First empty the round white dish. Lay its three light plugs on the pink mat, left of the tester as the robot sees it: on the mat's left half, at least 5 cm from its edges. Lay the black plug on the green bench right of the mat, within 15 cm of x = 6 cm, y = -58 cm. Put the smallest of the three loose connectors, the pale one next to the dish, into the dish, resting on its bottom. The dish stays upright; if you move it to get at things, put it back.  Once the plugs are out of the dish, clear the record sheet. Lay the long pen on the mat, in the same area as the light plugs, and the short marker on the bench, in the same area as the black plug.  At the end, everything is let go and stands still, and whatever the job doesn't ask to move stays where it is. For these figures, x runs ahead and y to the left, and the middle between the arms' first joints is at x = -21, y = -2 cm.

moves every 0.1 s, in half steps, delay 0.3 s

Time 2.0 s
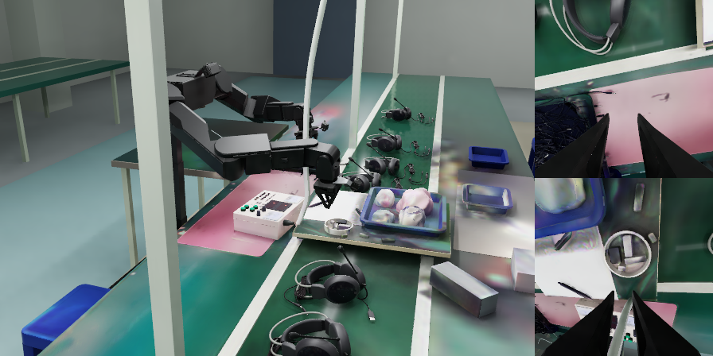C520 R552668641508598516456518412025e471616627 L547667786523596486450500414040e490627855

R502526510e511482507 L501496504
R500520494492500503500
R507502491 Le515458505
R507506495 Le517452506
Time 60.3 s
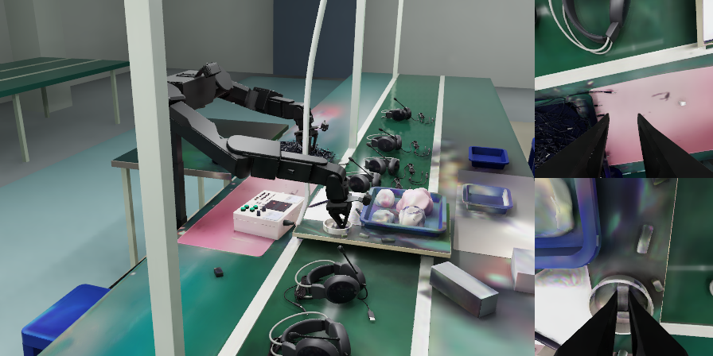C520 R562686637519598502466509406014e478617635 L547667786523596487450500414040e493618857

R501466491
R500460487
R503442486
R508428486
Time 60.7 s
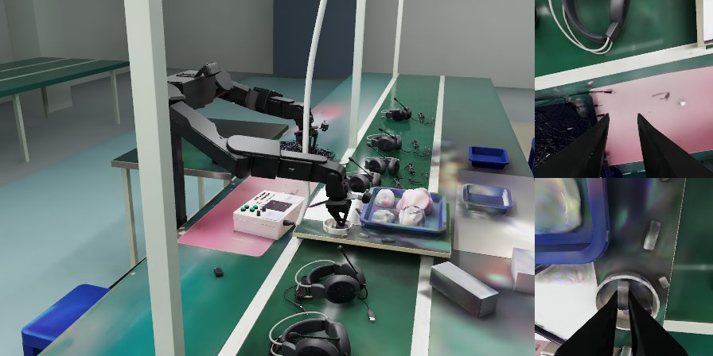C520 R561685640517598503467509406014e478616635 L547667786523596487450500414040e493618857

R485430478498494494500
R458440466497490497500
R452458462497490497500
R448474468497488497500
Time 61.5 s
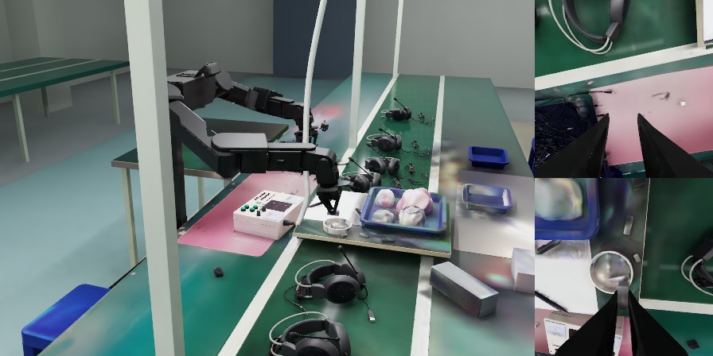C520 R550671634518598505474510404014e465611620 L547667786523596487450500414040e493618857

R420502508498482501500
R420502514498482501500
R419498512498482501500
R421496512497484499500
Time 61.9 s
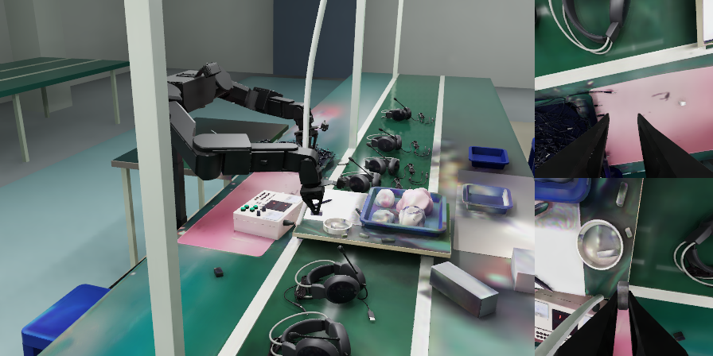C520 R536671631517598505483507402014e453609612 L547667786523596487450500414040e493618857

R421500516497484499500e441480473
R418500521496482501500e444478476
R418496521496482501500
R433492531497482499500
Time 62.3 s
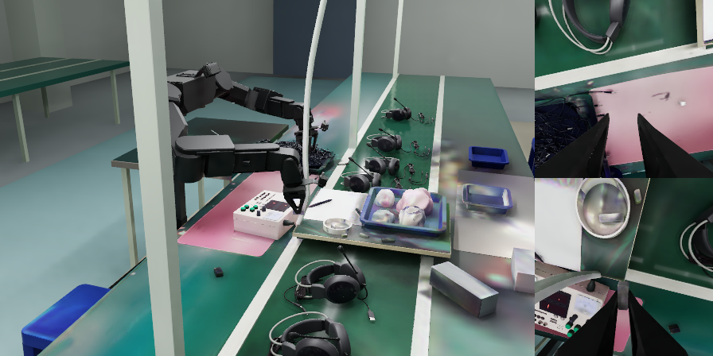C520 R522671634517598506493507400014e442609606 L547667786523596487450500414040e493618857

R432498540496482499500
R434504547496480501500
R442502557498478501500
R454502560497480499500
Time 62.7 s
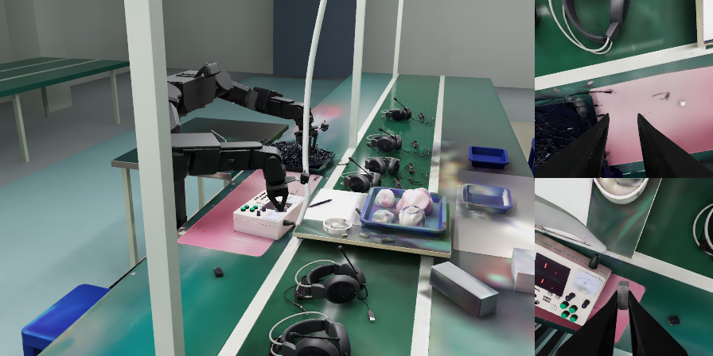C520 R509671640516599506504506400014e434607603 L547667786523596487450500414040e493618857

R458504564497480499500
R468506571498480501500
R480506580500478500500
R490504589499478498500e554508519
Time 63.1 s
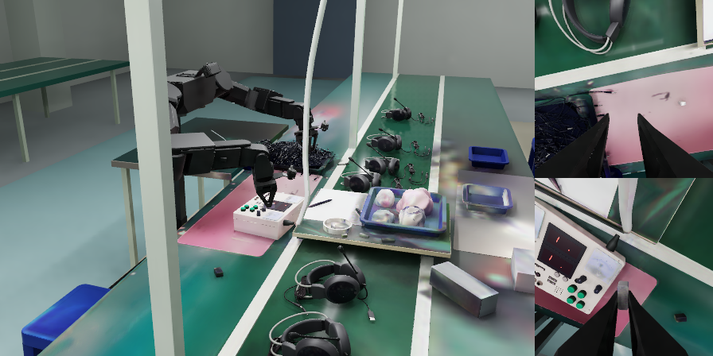C520 R500672651515599507516504401014e433608603 L547667786523596487450500414040e493618857

R494504594499478498500e564508524
R503500589499478496500
R516490584500480494500
R511494583499480496500
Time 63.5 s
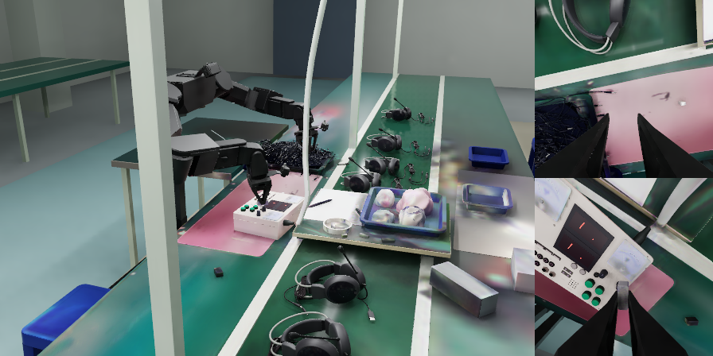C520 R495675664511599508526504403014e440610606 L547667786523596487450500414040e493618857

R511494583499480496500
R513494583501480496500
R512494581498480494500e574492545
R512494579498482494500e578486550
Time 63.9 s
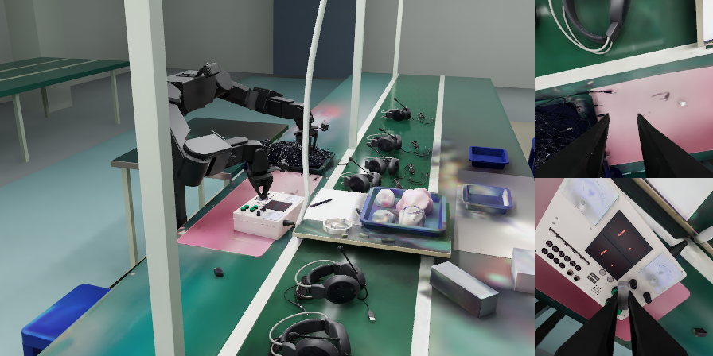C520 R497676679511599509535504407014e452613612 L547667786523596487450500414040e493618857

R512492581499480496500
R509496582499482498500
R510500579499484496500
R515500576499482496500
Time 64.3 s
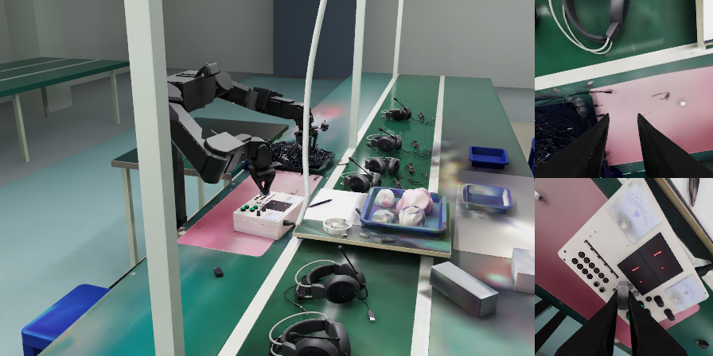C520 R499677694512599510545503411014e465615621 L547667786523596487450500414040e493618857

R516500573499484496500e561488563
R516502573499486496500e561484567
R516498573496484495500
R516498573497484497500
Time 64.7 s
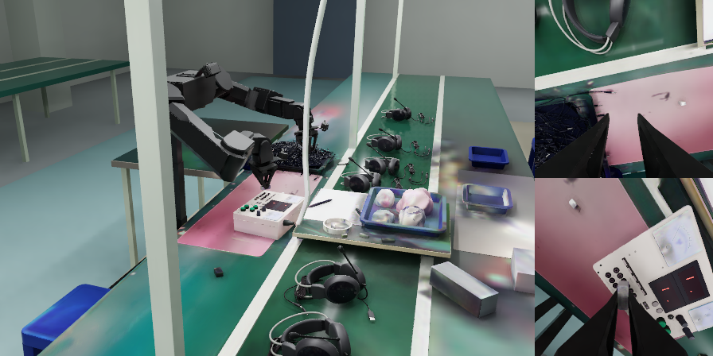C520 R499678709510599512554504416014e476617633 L547667786523596487450500414040e493618857

R514500574497484497500
R516500573498486494500
R516502573498486494500
R516504573499484496500e538486574
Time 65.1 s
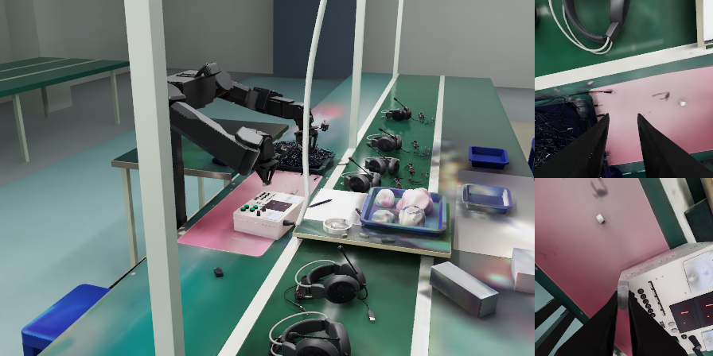C520 R501679724510599512562503422014e485616645 L547667786523596487450500414040e493618857

R516506573499486496500e533486573
R516516567496486495500
R517528564498486494500
R514538557497490497500
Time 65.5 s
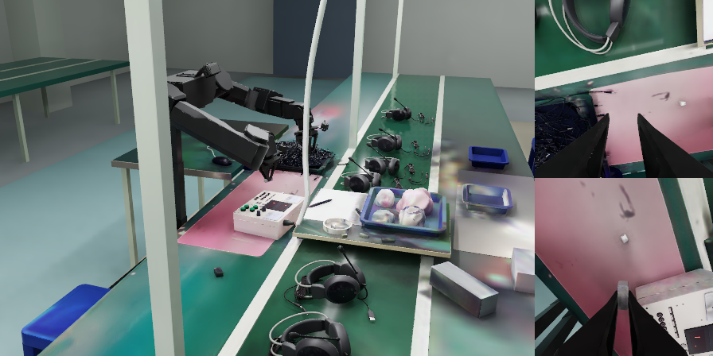C520 R502681738509599513569503428014e491617658 L547667786523596487450500414040e493618857

R509550542497494499500
R506554528
R505550515499498498500
R505538513
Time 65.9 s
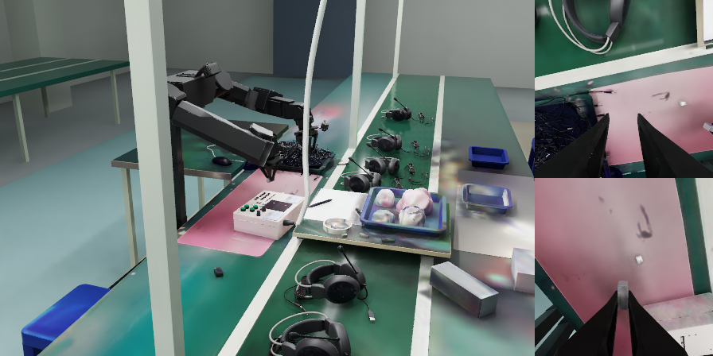C520 R504687749509599513575502434014e494619669 L547667786523596487450500414040e493618857

R503528514499496496500e492532514
R500516513e493526509
R497516510
R505508509
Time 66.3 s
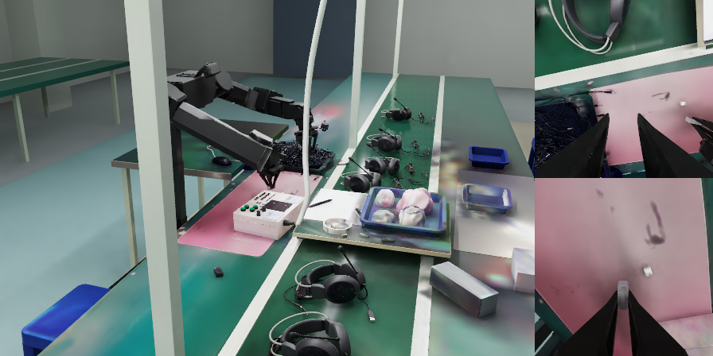C520 R505695751511599513576500435014e493624672 L547667786523596487450500414040e493618857

R507510506
R501512508
R501512508
R500514506e491522503
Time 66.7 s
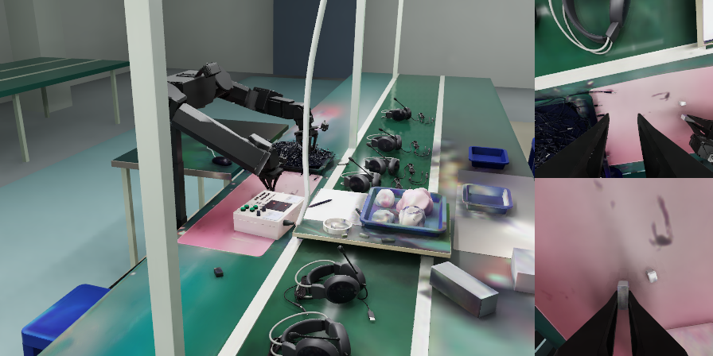C520 R505699751510599512575501434014e492628673 L547667786523596487450500414040e493618857

R500510506e491522503
R496506508
R505496502
R507496502499500498515
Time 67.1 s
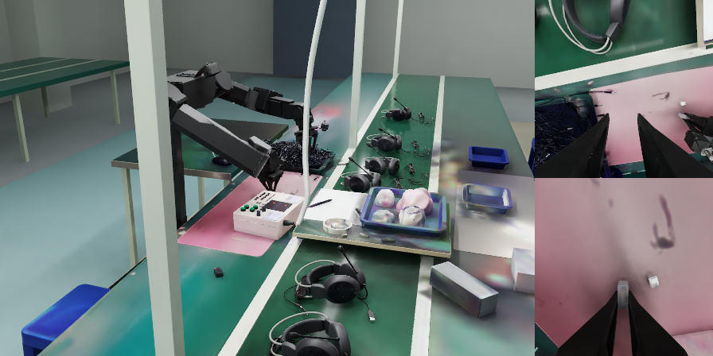C520 R504702752510599513576501435014e491630673 L547667786523596487450500414040e493618857

R507496502499500498515
R508496504501500497510
R504494505
R501496504
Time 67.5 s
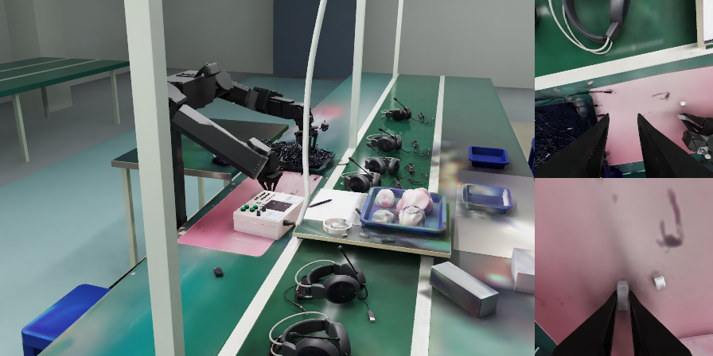C520 R504702751510599512576500435026e491631673 L547667786523596487450500414040e493618857

hold
hold
hold
hold
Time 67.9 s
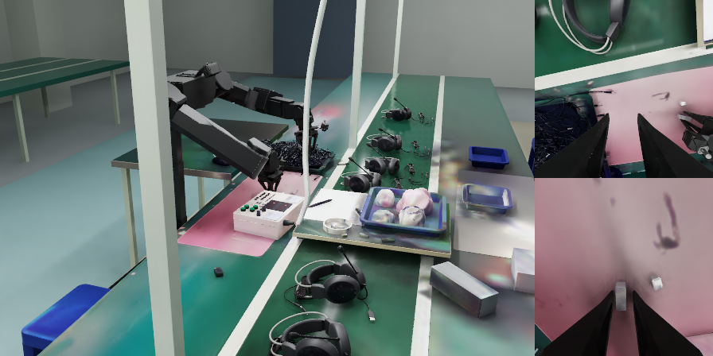C520 R505702752511599513576500435027e491630673 L547667786523596487450500414040e493618857

hold
R498458501
R500416500
R501394478501494497500
R507396449501494496500
R501440421497496499500
R504476401496500501500
R502490406496500501500
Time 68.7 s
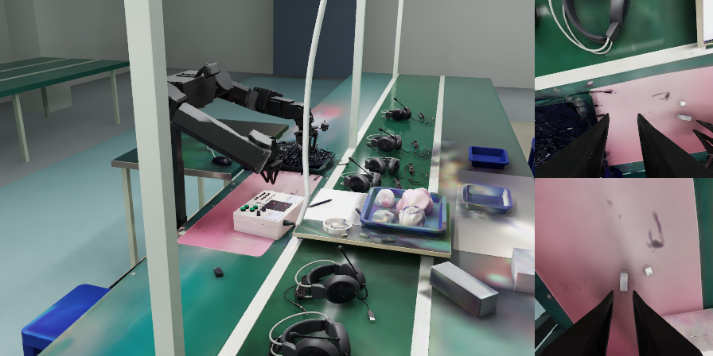C520 R504685751510599514578500438027e492624669 L547667786523596487450500414040e493618857

R501486410496498499500e483452423
R501484410496496499500e481446426
R504486405493496498500
R497494403494500500500
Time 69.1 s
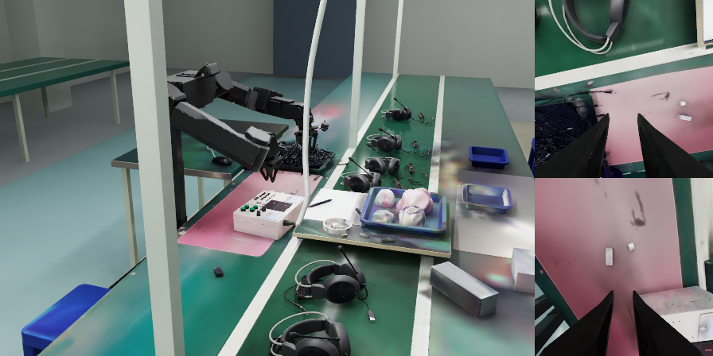C520 R503682736509599513579501439027e490617655 L547667786523596487450500414040e493618857

R495496404494500500500
R495492406494498500500
R499490404494498500500
R497490405
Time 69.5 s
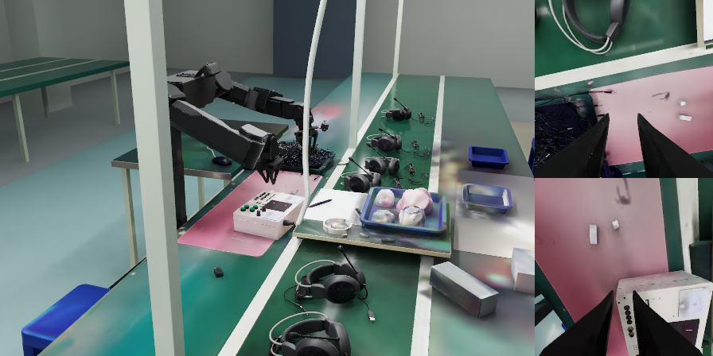C520 R503680721510599512582499442027e485611642 L547667786523596487450500414040e493618857

R495492406494500502500
R494492407494498502500
R497490405
R497490405494502500500
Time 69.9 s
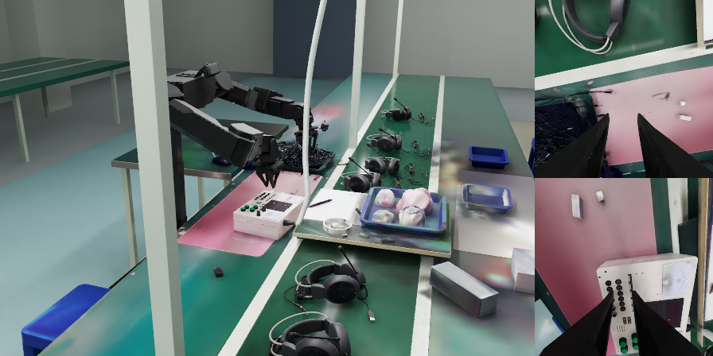C520 R503678706510599510584497446027e477605631 L547667786523596487450500414040e493618857

R495490404494502500500
R498490407494500500500
R501490404494502500500
R502490401494502500500e437478455
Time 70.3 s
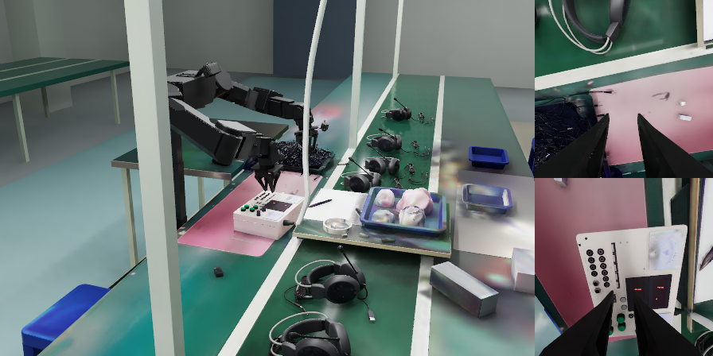C520 R502677692509599509586497449027e468600621 L547667786523596487450500414040e493618857

R503490399494504500500e435482456
R507488402497506497500
R510488405497504497500
R513484402495504498500
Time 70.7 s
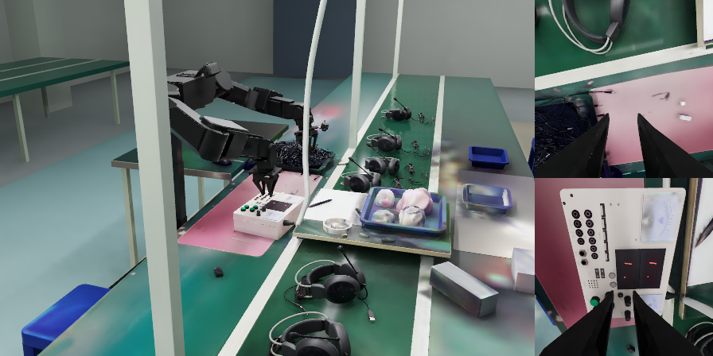C520 R500675678507599508588497453027e459595614 L547667786523596487450500414040e493618857

R514486399492506496500
R512488400493506498500
R510492400494504500500
R514492399493504498500e460490483
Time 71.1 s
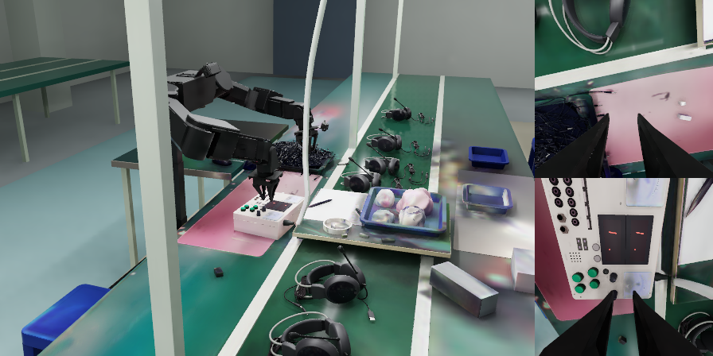C520 R502674664509599507590496456027e450592609 L547667786523596487450500414040e493618857

R518490398495504498500e465492485
R526488403497506497500
R526492403496506499500
R531488405495506498500
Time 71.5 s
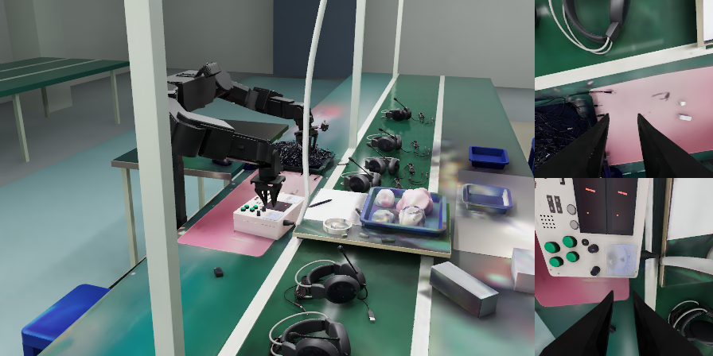C520 R504672649508600506592495460027e445590606 L547667786523596487450500414040e493618857

R540486405494506496500
R542486410495504498500
R551486418495502498500
R565484432494500496500
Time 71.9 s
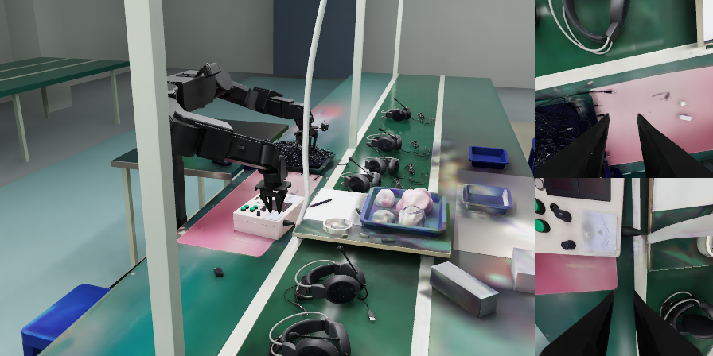C520 R508673635507600505592495462027e445589606 L547667786523596487450500414040e493618857

R568484441496500495500e542506521
R574484452494500496500e552508526
R581490466497502497500
R573504484498498501500
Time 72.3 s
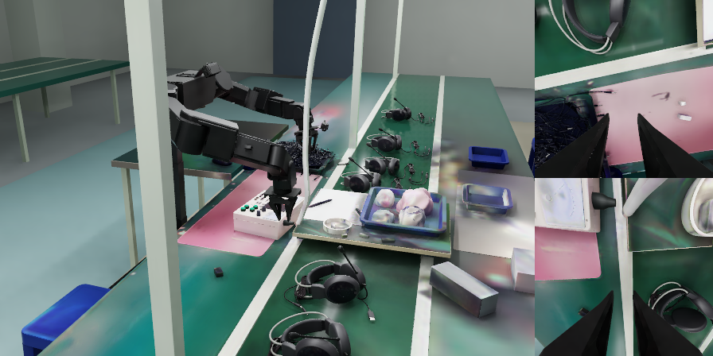C520 R517672622507600502594494466027e451589609 L547667786523596487450500414040e493618857

R572502504497500499500
R566498518497502499500
R561500527496498501500
R561500538
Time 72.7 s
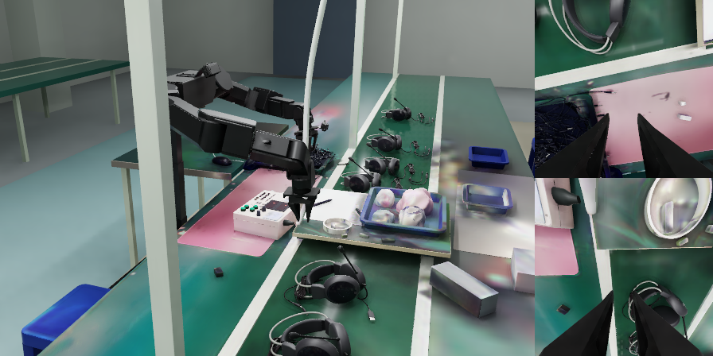C520 R532671619508600500594492468027e463590617 L547667786523596487450500414040e493618857

R558500543497498499500
R551502541
R545512535496498501500
R540516528
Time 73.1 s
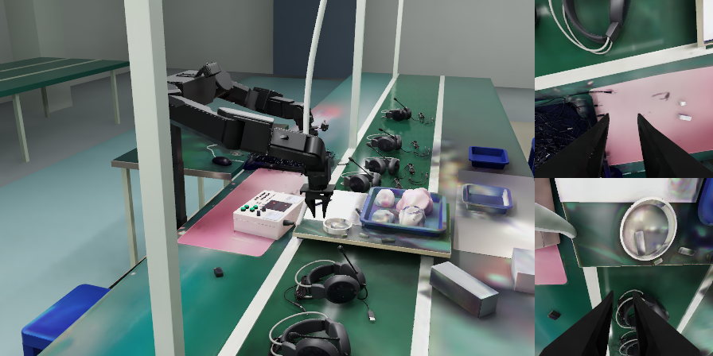C520 R544671628509600499595491471027e475591628 L547667786523596487450500414040e493618857

R530518523497500503500
R521516510
R515512501
R505512492
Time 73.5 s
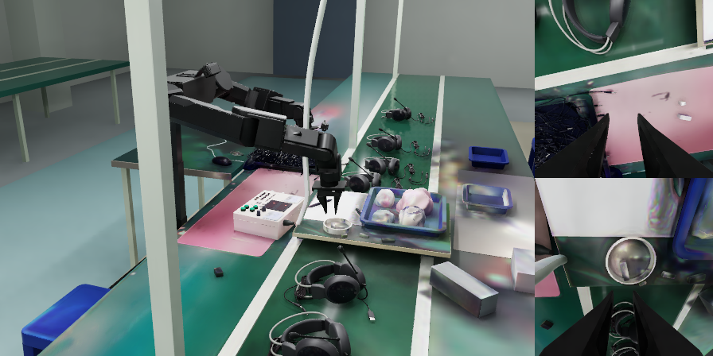C520 R553673636509600499596491474027e484592638 L547667786523596487450500414040e493618857

R498512490
R495516487
R494520489
R497520492
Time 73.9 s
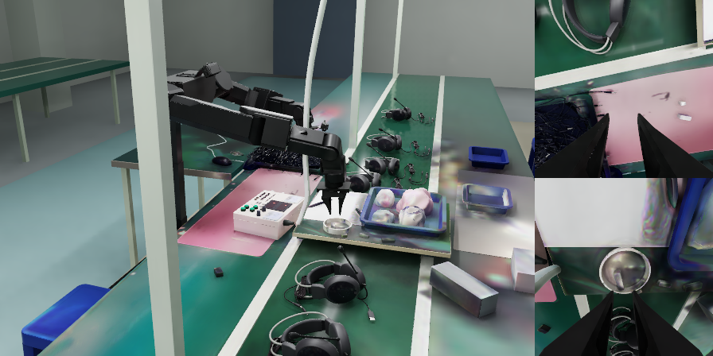C520 R555675638508600499596492473027e488594644 L547667786523596487450500414040e493618857

R497518497
R498516494
R497514492
R497510491
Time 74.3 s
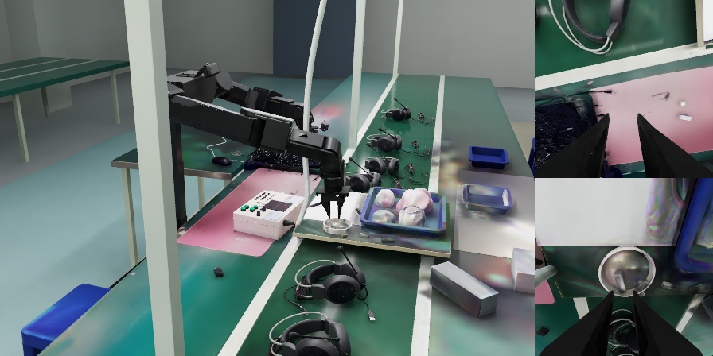C520 R555678637508600499596492473027e488595645 L547667786523596487450500414040e493618857

R498504494
R500502494
R499502496
R498502494
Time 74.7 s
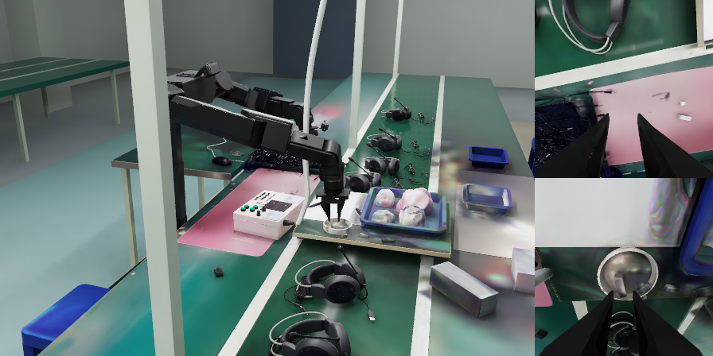C520 R555680637508600499596492473027e489596646 L547667786523596487450500414040e493618857

R499502496
hold
hold
hold
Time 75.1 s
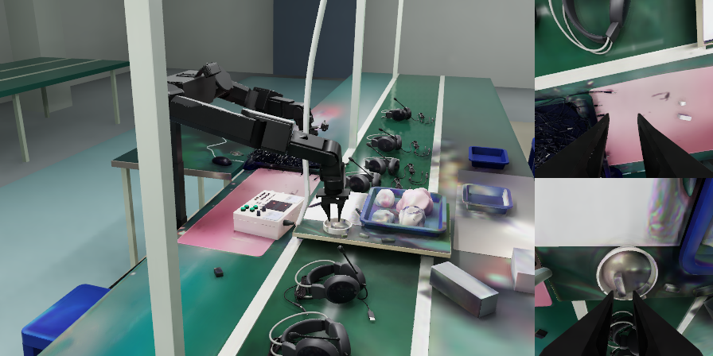C520 R555680637508600498596492473027e489596646 L547667786523596487450500414040e493618857

hold
R498502501500488500500
R496506501500478500500
R496504499497476499500
R500502506497474499500
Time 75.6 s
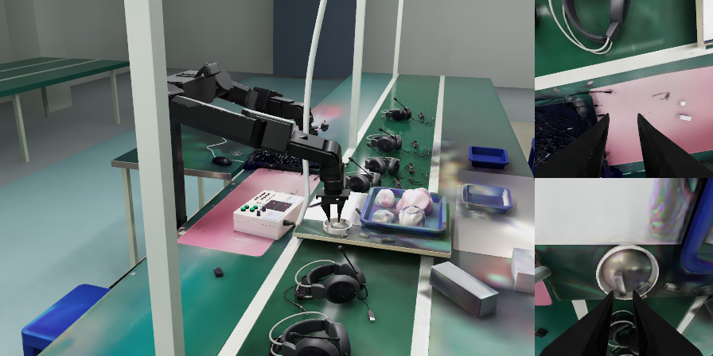C520 R554681637508600499597492475027e489596646 L547667786523596487450500414040e493618857

R500500500498484501500
R504496492496496499500
R508498499
R506502498
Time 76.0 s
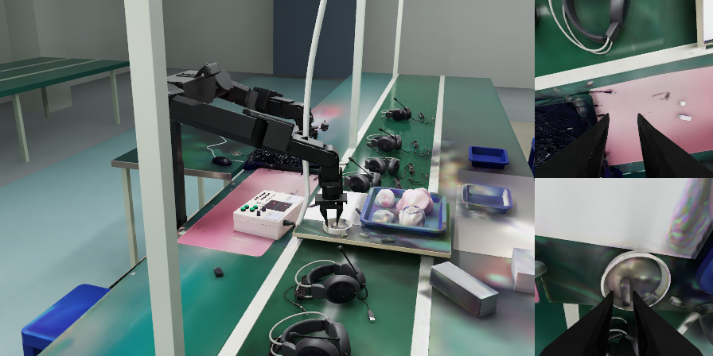C520 R552685637507600500599493489027e490597648 L547667786523596487450500414040e493618857

R504502494
R502508493
R499508496
R497506499
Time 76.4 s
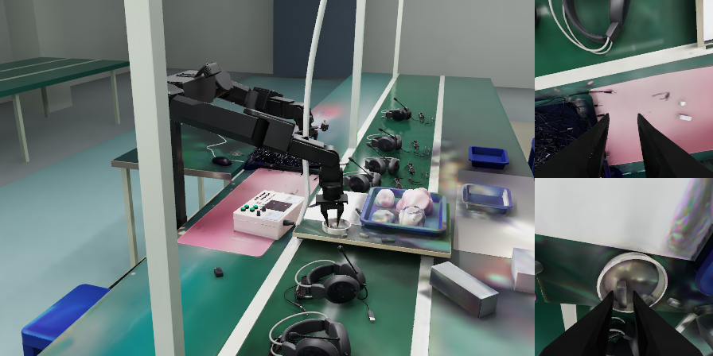C520 R554685637508600499599492490027e490597649 L547667786523596487450500414040e493618857

hold
hold
hold
R500500500502498499495
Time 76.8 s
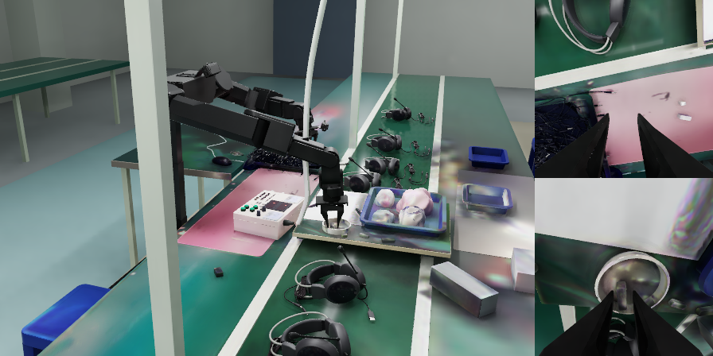C520 R554686637508600499599492490027e491598649 L547667786523596487450500414040e493618857

R500500500502500499495
R498500494498500501490
R499498498500500500490
R499498498500500500490
R499498498500500500493
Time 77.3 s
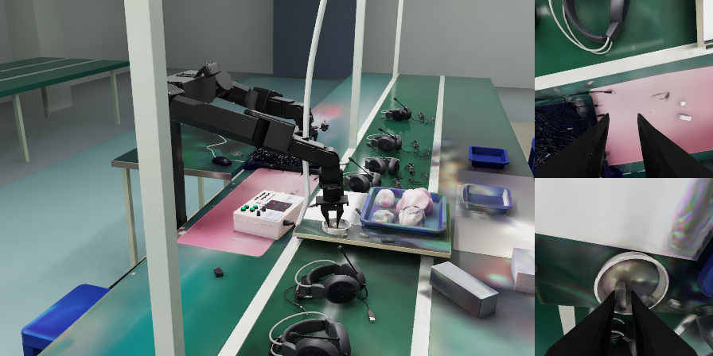C520 R554686637508600499599492490020e491598649 L547667786523596487450500414040e493618857

R499500498500500500494
R499500498500500500495
R499500498500500500495
R499500498500500500505
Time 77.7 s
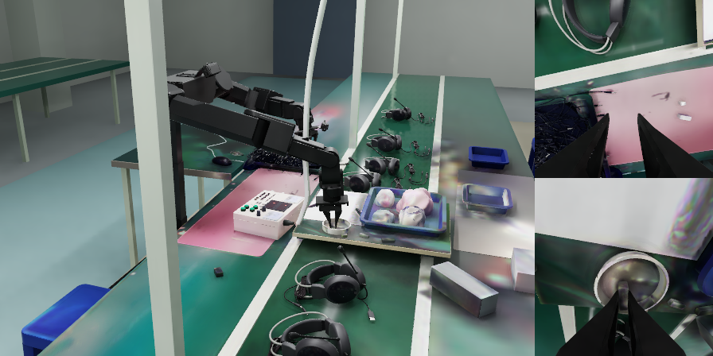C520 R554686637508600499599492490012e491598649 L547667786523596487450500414040e493618857

hold
hold
hold
R503494503
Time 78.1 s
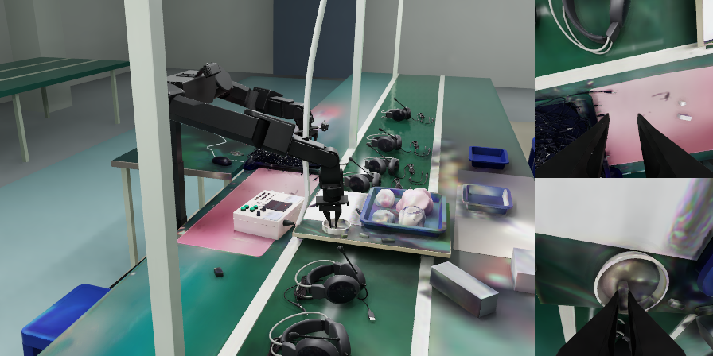C520 R554686637508600499599492490012e491598649 L547667786523596487450500414040e493618857

R505488507
R505480502
R504476505
R508464505
R510456505
R510444498
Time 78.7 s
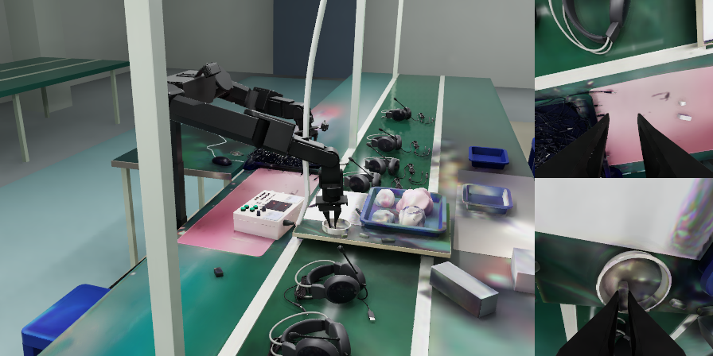C520 R553685637507600498599493491012e491597649 L547667786523596487450500414040e493618857

R506438493
R493440469503504497500
R479446448505504496500
R476460447503504497500
